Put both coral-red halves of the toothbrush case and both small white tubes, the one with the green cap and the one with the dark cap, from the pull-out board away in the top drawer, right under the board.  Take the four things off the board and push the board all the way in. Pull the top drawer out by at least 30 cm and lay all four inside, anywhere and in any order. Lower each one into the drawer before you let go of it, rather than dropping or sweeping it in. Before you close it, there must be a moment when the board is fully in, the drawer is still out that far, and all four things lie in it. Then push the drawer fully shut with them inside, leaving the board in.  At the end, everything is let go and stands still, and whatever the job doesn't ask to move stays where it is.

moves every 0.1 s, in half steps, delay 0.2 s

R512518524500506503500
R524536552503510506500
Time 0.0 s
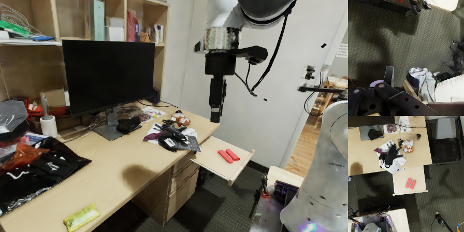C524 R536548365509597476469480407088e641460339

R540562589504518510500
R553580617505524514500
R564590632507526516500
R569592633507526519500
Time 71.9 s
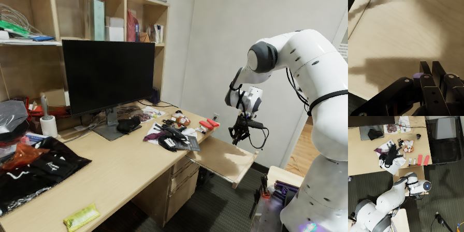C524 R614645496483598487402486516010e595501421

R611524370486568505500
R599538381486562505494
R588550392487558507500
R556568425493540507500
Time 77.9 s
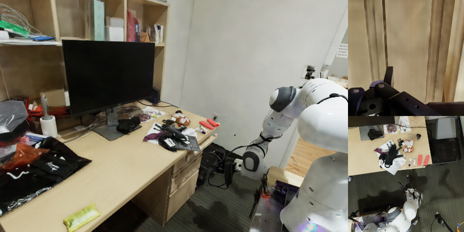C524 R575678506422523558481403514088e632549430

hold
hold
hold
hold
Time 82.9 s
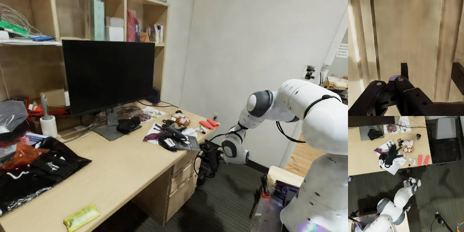C524 R558681527429542556467409526047e608553430

R480520508496496496500e475528491
R486524508
R488526511
R487526512
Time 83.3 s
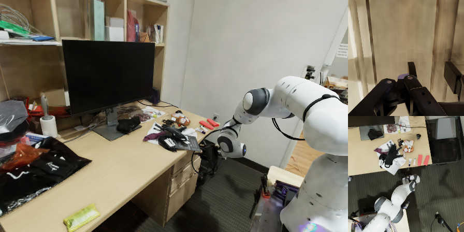C524 R555680528429546554464411529040e604551430

R484526515
R483526517
R483526517
R480526516
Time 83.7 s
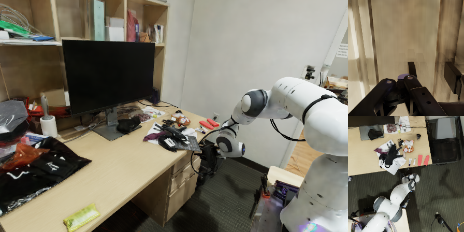C524 R554681528430548553463412530040e602553430

R481526515
R484530509
R486534502501496499500
R486540491500494497500
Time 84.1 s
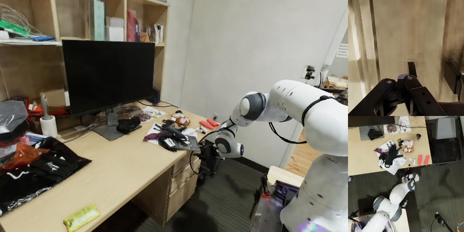C524 R553683529430548553463412530040e602556429

R488546481499494496500
R495552474496494493500
R501562466495494491500
R514568457495494489500
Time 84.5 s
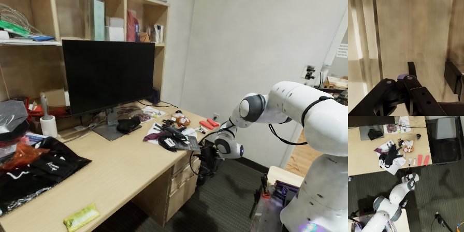C524 R553684529430548553463412530041e602557429

R527576450493494487500
R540580440492494486500
R556582431491496484500
R571582418489496483500
R584584409488496481500
R605582395486496480500
R618582386485496478500
R632578375484496477500
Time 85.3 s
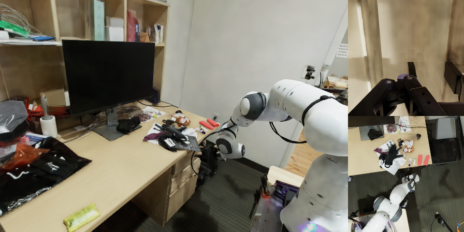C524 R557684526431550553461413531041e603553430

R644576367484496477500
R651574363482496475500
R654572360482498475500e534466507
R652570361481496474500e532472505
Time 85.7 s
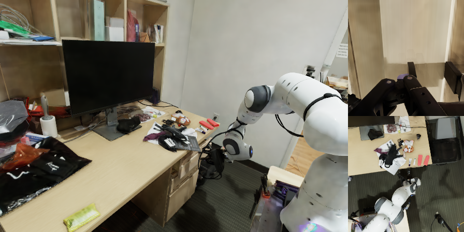C524 R567684519432553551458415533041e606546431

R649568364481496474500
R646566367482498475500
R642566368482496475500
R641564369484496477500
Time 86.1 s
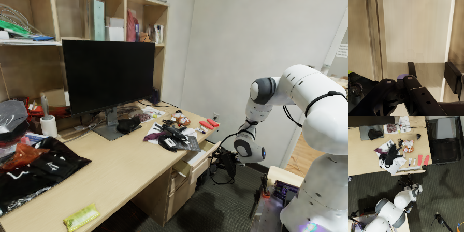C524 R582684508436559548453420537041e610537432

R638562372482494478500
R635560375484494480500
R632558378484494480500
R629556380485494481500
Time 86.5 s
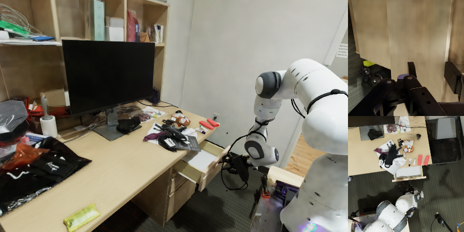C524 R597684496440566546449425541041e614531432

R628554382485494481500
R615554391486494483500
R603552399486494483500
R574554421489494486500
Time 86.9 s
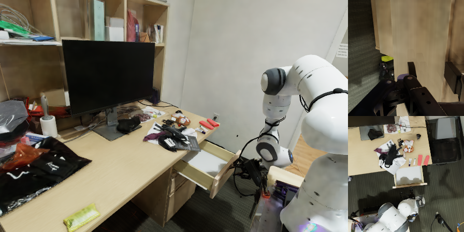C524 R614683483445572542444430545041e618526432

R548554440492492488500
R529554456495492491500
R518554464494492494500
R516554465494492494500
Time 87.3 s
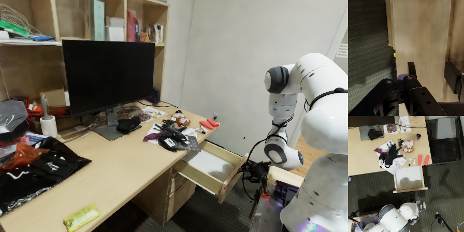C524 R621683478447574541442433547041e620524431

R516554465494492494500
R516554465494492494500
R516554465494492494500
R514544471496492496500
R512534478497492497500
R510524482499492499500
R507514487500492500500
R504504493501492501500
R503494500504492502500
R514488503493490504500
R521482508483486505500
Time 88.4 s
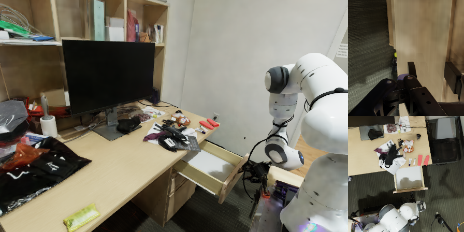C524 R623683478448575541442433547040e621523431

R536480512472484508500
R548482518464482506500
R549470523458484496500
R545458524454484486500
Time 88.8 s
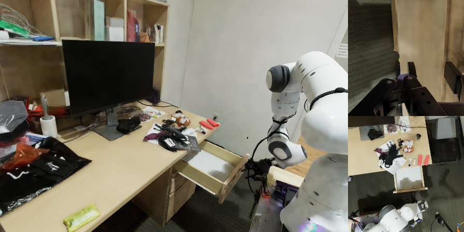C524 R628679479445578530441438551040e620521431

R528430529448484469500
R513406534445482453500
R481398562467472451500
R457402585490462454500
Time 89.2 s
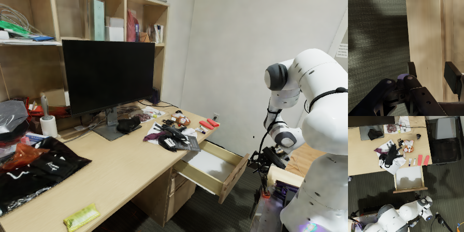C524 R637669483453588507432459561040e614517429

R434422604512452466506
R429440608520446475506
R430452616525444479508
R432456623529440481500
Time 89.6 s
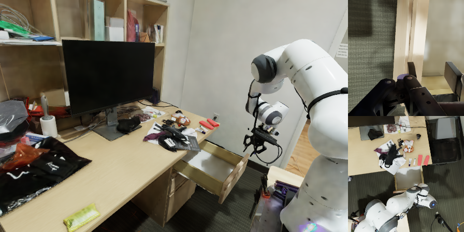C524 R627652499471596501415473546047e599510426

R430456627530438480505
R426456631530436480500
R422456632532436478505e490528507
R420458637532434478500e494536511
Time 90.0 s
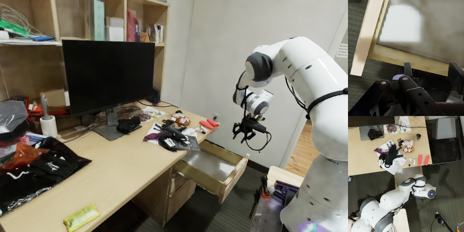C524 R616643516477597509406475523051e593508424

R419462638533436480506
R416464641533436480500
R418472641533436480506
R418478641532436478500
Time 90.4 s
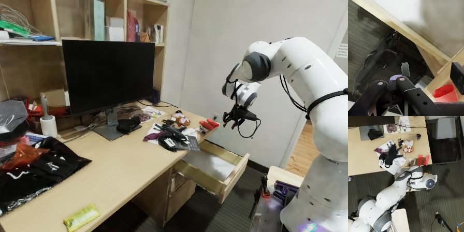C524 R603631535481596520402482493056e591509423

R432492623527446480500
R446504603522454482500
R470520570515468486500
R490532545507478490500
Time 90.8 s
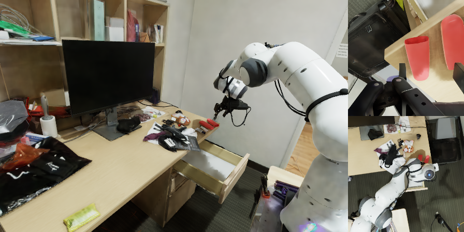C524 R590621554482593532406494465061e590515425

R504536527504484493500
R508536517502486493500
R505534511500488494500
R501532510500488494500
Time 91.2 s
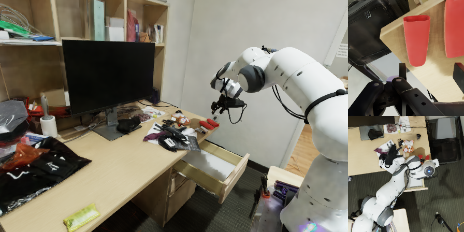C524 R588621559483593534408497460061e590520426

R497526508500490497500
R494516508501492499500
R494504508
R496494507
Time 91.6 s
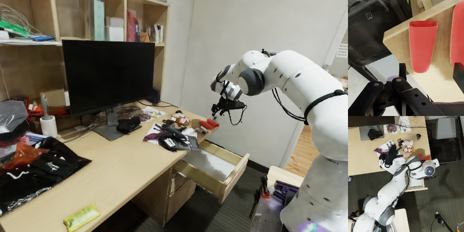C524 R589625559484593533410499456061e591523427

R497492503
R499494499
R499498496
R500500494
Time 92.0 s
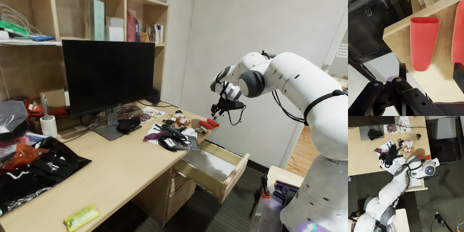C524 R588625561483593534411500455061e592524428

R500500494
R500500494
R500498494
R500500494
R500500494
R500498494
R500498494
R500498494
R499496496
R499496496
R499496499
R499496499
hold
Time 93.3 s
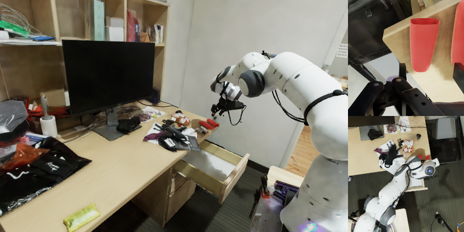C524 R589625560483593533410500455061e592524428

hold
hold
hold
hold
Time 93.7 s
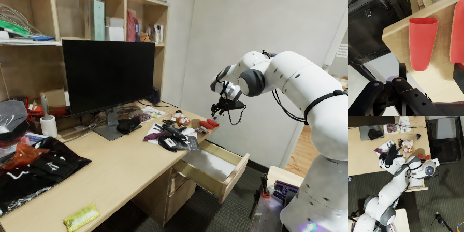C524 R588625560483593533410499455061e592524428

hold
R503526500
R507554499500498500500
R504578504
R502596514501496501500
R501588527
R498574538506498500500
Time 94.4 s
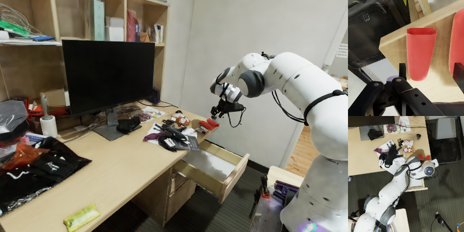C524 R589632557483594531411498455061e592527428

R496552540507498502500
R495536538507500502500
R495524532507502502500
R495516527506502503500
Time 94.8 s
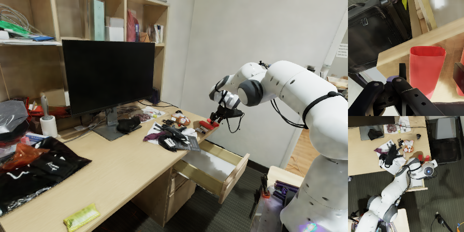C524 R589640559483594530412499453061e594534429

R495512524
R498512521
R498512518
R498512518
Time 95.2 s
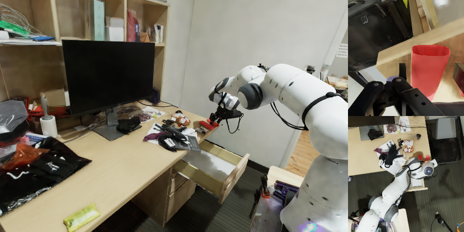C524 R588641560483593531412500453061e595537430

R497510517503502503460
R492502518504502502460
R488492517504500502460
R488494508501498501460
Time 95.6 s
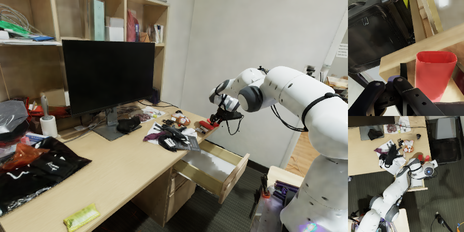C524 R590643560483593532411499454054e596540430

R490496501500498500460
R496496498499500499460
R500496497499500499460
R502496496
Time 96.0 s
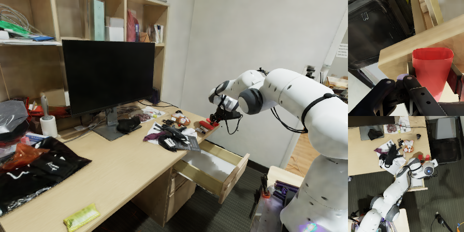C524 R588643562482593533411499454041e597542430

R502496496
R502496496
R502496496
R505466490
R506436486
R509416480
R512408475
R511432471
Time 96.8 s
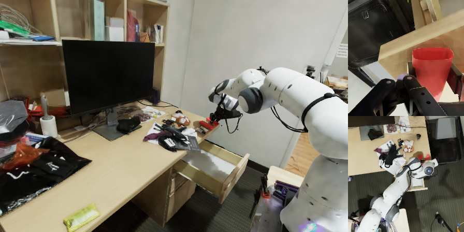C524 R588639563482592534411500454041e596540430

R508460468
R506484469494496500490
R506498472496496498490
R506500478
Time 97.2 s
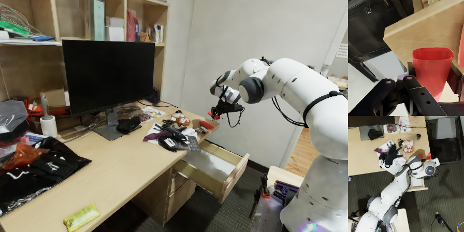C524 R588629563482592535411500455041e594530429

R505498479
R505494485
R503494489
R502496496
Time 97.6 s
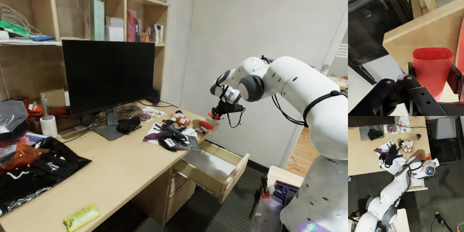C524 R589630560483593533411500454041e593528429

hold
hold
R497504503
R498502504
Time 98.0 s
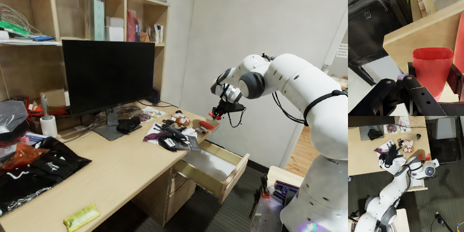C524 R589629559483593532411500454041e593526428

R498502504
R498502504
R500502506
R500502506
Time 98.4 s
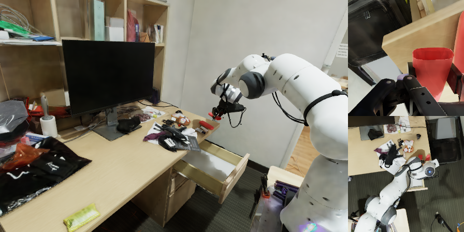C524 R589629559482593532411499454041e593526428

R500502506
R500502506
R500502506
R500502506
R500502506
R500502506
R501502504
R501502504
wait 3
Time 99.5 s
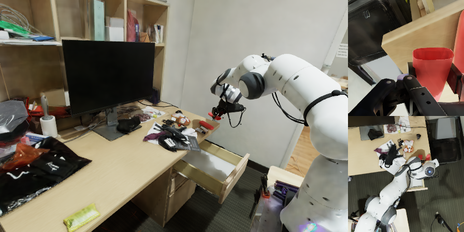C524 R589629560482593533411499453041e593526428

hold
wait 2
R481496471
R462492442
R451484393
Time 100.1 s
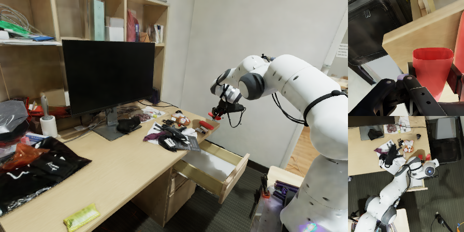C524 R589629560482593533411500454041e592526428

R445472346
R488458319
R535448304494496503490
R580468305491492503490
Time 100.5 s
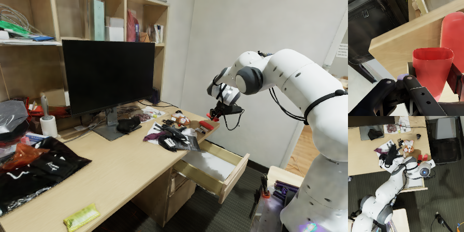C524 R584629550484592536411502455041e588517424

R605490312491486505490
R578546338493478504490e581412484
R545594367494470503490
R504634405496468501490
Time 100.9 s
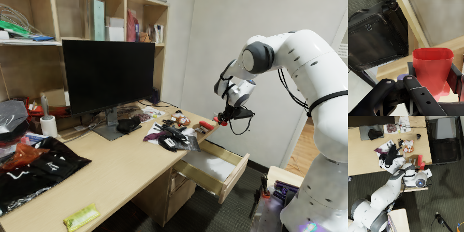C524 R599629530483592534412501453041e590503420

R480656439499468499490
R467670468501476499490
R462678492503482497490
R459680512504488499490
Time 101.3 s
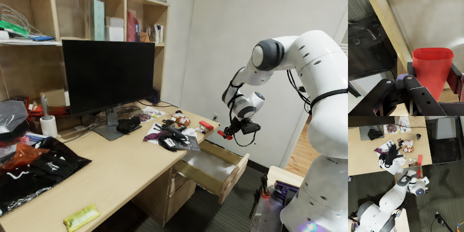C524 R601649518477593529418498442041e598508424

R460680524504492499490
R460670533504496499490
R461660537506496500490
R465626536506498500490
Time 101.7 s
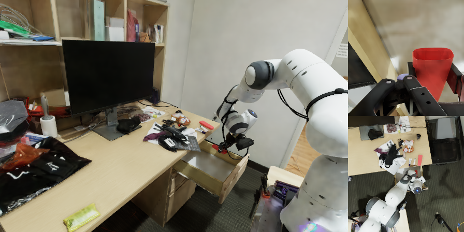C524 R597672517477593527421498439041e598525429

R468594533
R472558529
R477532525
R480514519
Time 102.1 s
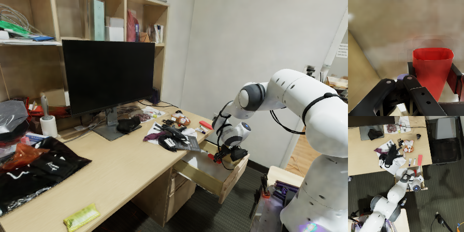C524 R594692519476593528421498439041e598545430

R484504512
R487500507
R489500503
R490500501
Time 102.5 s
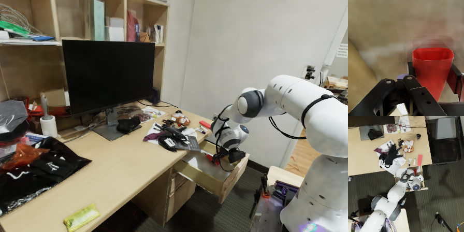C524 R593694521475592529421498439041e598550429

R492500500
R490500498500498497516
R493502498500500497516
R494502497500500497516
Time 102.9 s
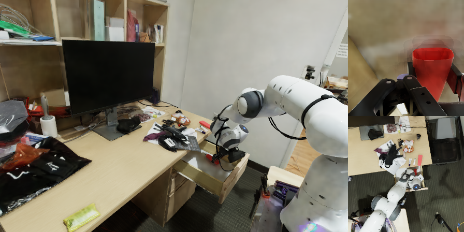C524 R593694522476593529421499438041e598551429

R497502497500500500511
hold
hold
hold
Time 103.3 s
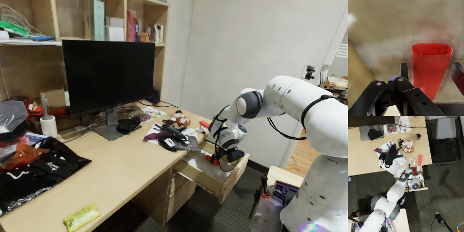C524 R592695522477593529422500438057e597551429

hold
R504468499
R506436494
R504388496
R502348493
R496320496493498498500
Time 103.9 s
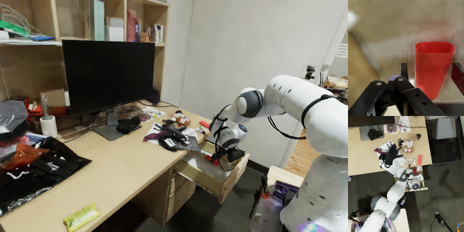C524 R593691523478593530421501439057e597546429

R493308496487498495500
R486312500482498492500
R479322501478498491500
R476334509475500491500
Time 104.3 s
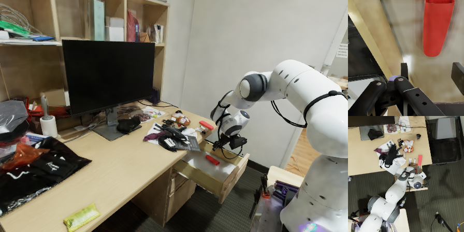C524 R592670529479593531421503438057e595532429

R477344516475502491500
R477352528476504489505
R474356539476504489505
R456376555480504491500
